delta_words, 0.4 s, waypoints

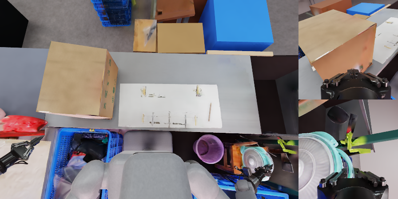R 818 1137 -182, 86 32 39, 35 -94 -1, 13. L -520 771 5, 49 57 65, 72 15 -68, 0. Camera 1081, -1 97 24, 100 1 0

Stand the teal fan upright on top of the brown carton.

R left 28 up 149 near 15 ccw 1 close 13 L right 0
